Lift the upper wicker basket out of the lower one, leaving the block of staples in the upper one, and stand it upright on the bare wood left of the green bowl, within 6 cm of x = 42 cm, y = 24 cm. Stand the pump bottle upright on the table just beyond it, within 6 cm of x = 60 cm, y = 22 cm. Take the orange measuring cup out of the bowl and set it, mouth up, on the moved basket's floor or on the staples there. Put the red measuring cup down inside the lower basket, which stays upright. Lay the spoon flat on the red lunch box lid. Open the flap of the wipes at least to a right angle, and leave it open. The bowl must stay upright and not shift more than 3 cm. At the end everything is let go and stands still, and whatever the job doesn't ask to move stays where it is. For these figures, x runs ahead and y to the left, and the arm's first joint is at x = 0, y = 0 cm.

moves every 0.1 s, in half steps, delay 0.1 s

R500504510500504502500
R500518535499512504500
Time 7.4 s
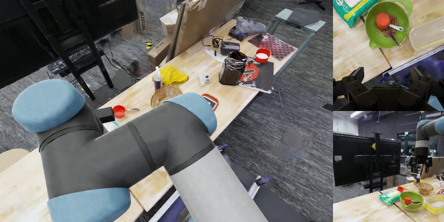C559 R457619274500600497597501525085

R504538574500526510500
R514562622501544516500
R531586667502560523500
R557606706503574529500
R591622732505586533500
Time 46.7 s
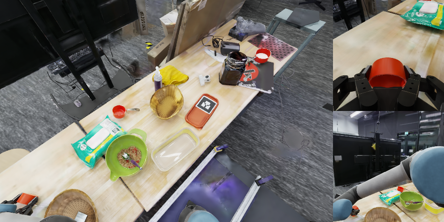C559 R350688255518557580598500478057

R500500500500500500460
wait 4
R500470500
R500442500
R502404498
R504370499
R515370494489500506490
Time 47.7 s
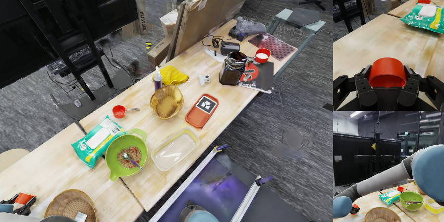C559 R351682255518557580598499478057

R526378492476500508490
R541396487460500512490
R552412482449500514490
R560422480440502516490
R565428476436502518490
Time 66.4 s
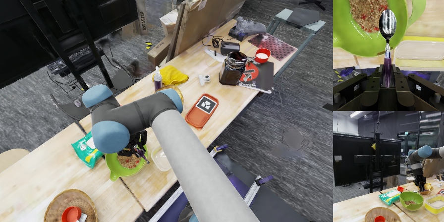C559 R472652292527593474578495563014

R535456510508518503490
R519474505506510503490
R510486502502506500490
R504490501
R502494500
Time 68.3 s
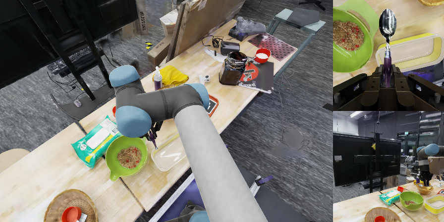C559 R483652313516597482595490530014

R659568703540594505490
R696572701542600505490
R664558657534580504490
R697560654536588502490
R718560642536588502490
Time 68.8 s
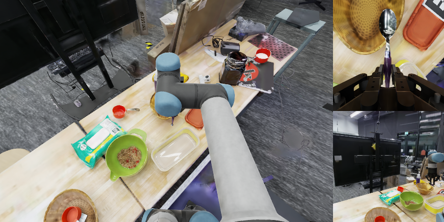C559 R508661343509600497598491480014

R677548606528570501490
R685546594528570501490
R672542573526562500490
R643534554522552502490
R604526535516536501490
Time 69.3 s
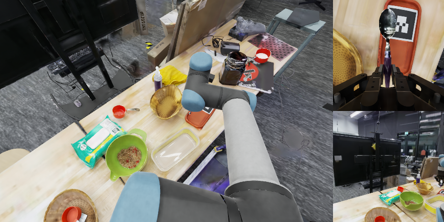C559 R536667358510599510584497445014

R564518519508522501490
R533514510504512501490
R516510503
R506510501
R502508500
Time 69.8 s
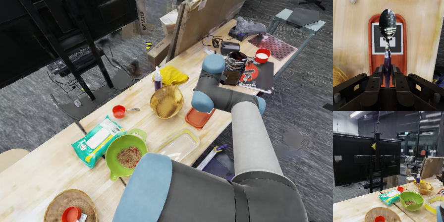C559 R544669361511599513578500437014

R500508498
R498506498
hold
hold
hold
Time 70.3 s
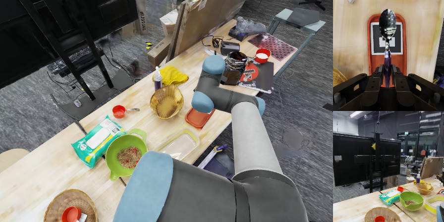C559 R544670361510599513578500437014

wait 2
R501526504
R503584507500496500490
R501640504500494500490
R500654500500492500490
R501624496500494500490
R501582496
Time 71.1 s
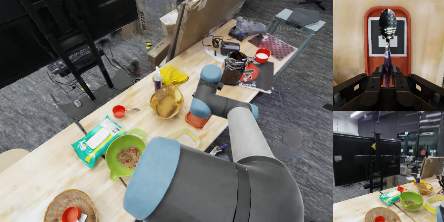C559 R544685361510599513579500439014

R501546496
R500522498
R502510498
R502506500
hold
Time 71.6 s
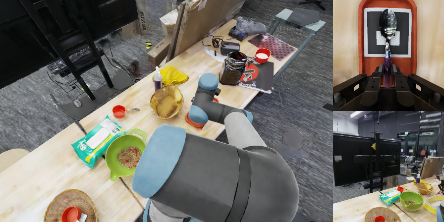C559 R544691361510599513580500440014

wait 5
R500502500
hold
R500504500
R500506500
R500506500
R500506500
R500508500
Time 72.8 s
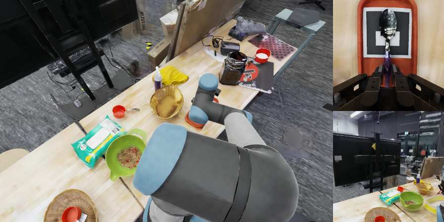C559 R544692361510599513580500440014

R500506500
R500508498
R500500500
hold
R500498500
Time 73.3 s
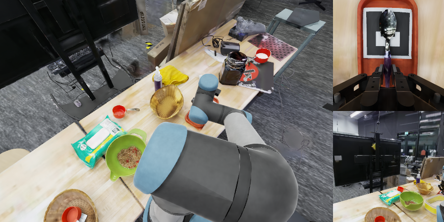C559 R544692361510599513580500440014

hold
R500498500500500500516
R500498500500500500516
R500498500500500500516
R500498500500500500516
R500498500500500500508
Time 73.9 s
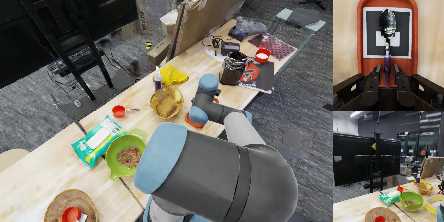C559 R544692361510599513580500440030

hold
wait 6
R500464500
R500428500
R493384505500496500500
R486352512498490502500
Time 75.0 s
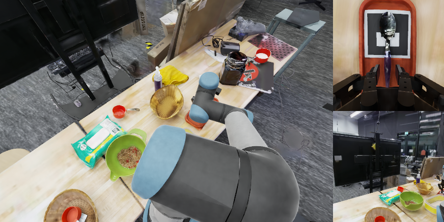C559 R544687361510599513580500440030

R465338529493474503508
R444334543489460504508
R449372538491464503515
R438374546489458504515
R432374554487452504507
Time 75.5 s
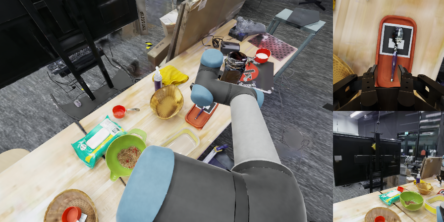C559 R539664366507599511588499452038

R423364560485446506513
R416354567483440505507
R433388552487452504510
R437398548487456504510
R442408545489460504505
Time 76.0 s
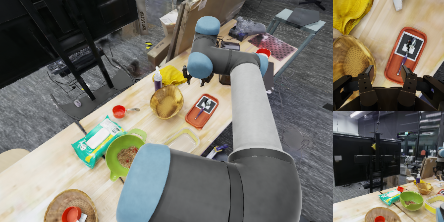C559 R528644375502600506597499477051

R456434533491470503500
R468456523493478503500
R480478513496488501500
R488492508498494502500
R493500505
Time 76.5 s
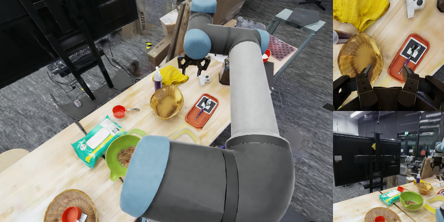C559 R523635379501600503599500489055

R495504503
R496506501
R498506502
R498504500
hold
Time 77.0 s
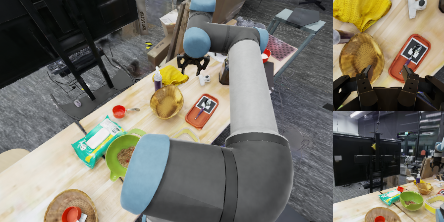C559 R523636379500600502599500489055

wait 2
R481498515500498500500
R426494553498496500500
R352490595498492500500
R281492624496490499500
R308494604498492500500
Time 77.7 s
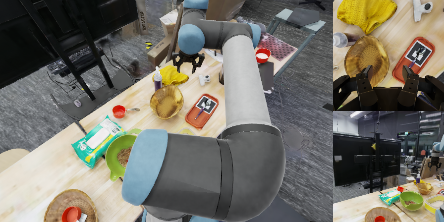C559 R512635387500600501600500492055

R289500597498490500500
R320504571498492500500
R368504549498494500500
R414502530
R453502514
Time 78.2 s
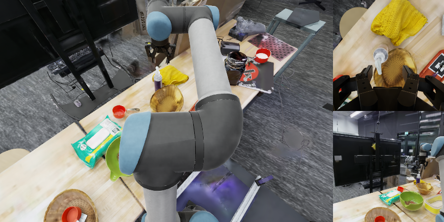C559 R485635399500600500600500496055

R479500507
R491500503
R496498501
hold
hold
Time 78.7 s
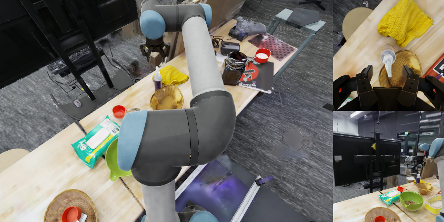C559 R482635400500600500600500496055

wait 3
R502526500500496500500
R504580499500486500500
R505634493500476500500
R506648489500474500500
R506618489500480500500
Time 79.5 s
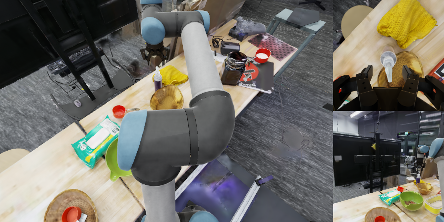C559 R482646399500600500600500502055

R506576491502486500500
R505540493502492500500
R505516497
R505504497
hold
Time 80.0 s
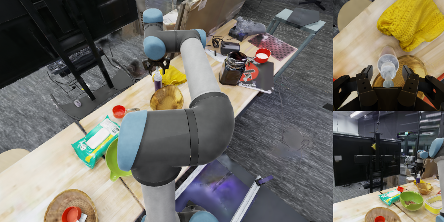C559 R483656398500600500600500509055

R502496498
R502496500
hold
hold
hold
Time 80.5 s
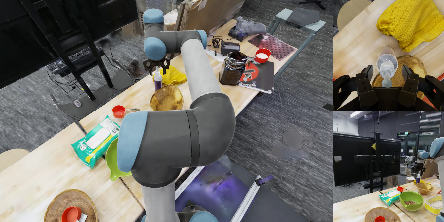C559 R483655398500600500600500509055

hold
R498500500500500500460
R498500500500500500460
R498500500500500500460
hold
R500500500500500500460
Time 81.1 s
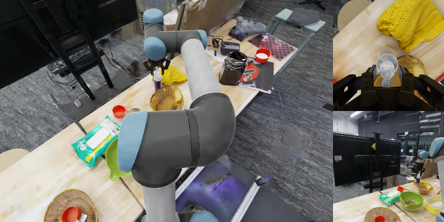C559 R483655398500600500600500509027

R500500500500500500473
R500500500500500500475
R500500500500500500475
R500500500500500500475
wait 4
R497474504
R495450507498502502490
R490410511
R484378512
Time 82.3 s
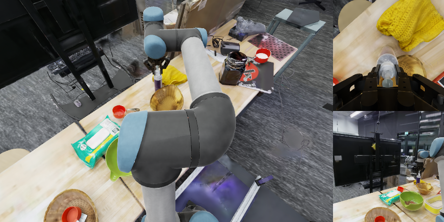C559 R483651399500600500600500508025

R478356509
R475344504
R453346490500504500490
R433354477500506500490
R416364468500508500490
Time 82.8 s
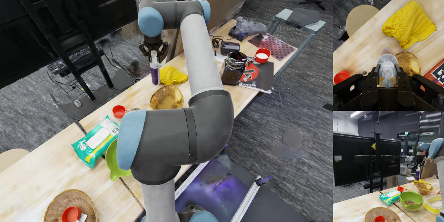C559 R479629399499600500600501507025

R403372462500510500490
R409392463498510500490
R418408466498510500490
R443440476498506500490
R464464486
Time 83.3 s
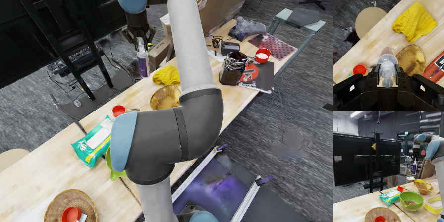C559 R466611394499600500600501502025

R479484492
R488494498
R494500499
R496504501
R498504502
